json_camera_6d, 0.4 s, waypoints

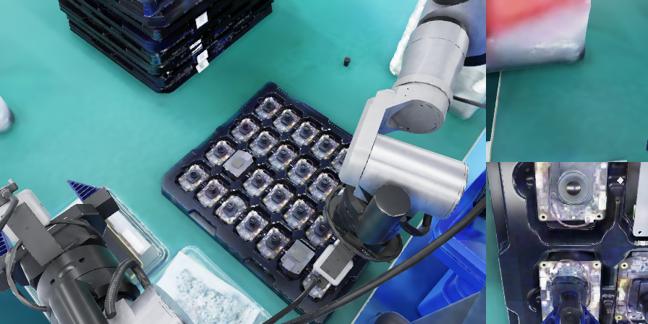R 182 142 688, 1 52 86, -75 -56 35, 14. L -288 62 554, -64 -47 60, 75 -57 35, 103. Camera 701, 0 -51 -86
{"right": {"position": [0.182, 0.142, 0.688], "rotation": [-0.657, 0.648, -0.386, -0.754, -0.559, 0.345], "gripper": 0.014}, "left": {"position": [-0.288, 0.062, 0.554], "rotation": [-0.177, -0.675, -0.716, 0.746, -0.566, 0.350], "gripper": 0.103}}

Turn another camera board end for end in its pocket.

{"right": {"position": [0.180, 0.129, 0.666], "rotation": [-0.805, 0.507, -0.307, -0.593, -0.685, 0.424], "gripper": 0.000}, "left": {"position": [-0.288, 0.062, 0.554], "rotation": [-0.177, -0.675, -0.716, 0.746, -0.566, 0.350], "gripper": 0.103}}
